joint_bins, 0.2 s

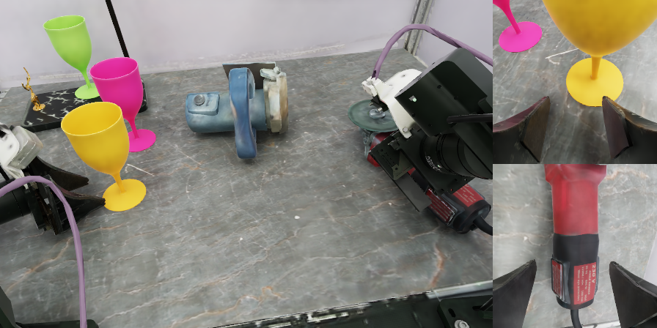R joints 44 48 23 -32 38 2, 197 -257 88, 73 -13 -67, 30 -82 49, 80. L joints 33 95 15 17 77 67, 257 286 33, 63 -75 -18, -77 -63 -7, 59. Camera -144 24 441, 73 -2 -68, -6 -100 -4

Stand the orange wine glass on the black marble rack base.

128 128 128 128 128 128 234 128 129 128 129 129 128 174
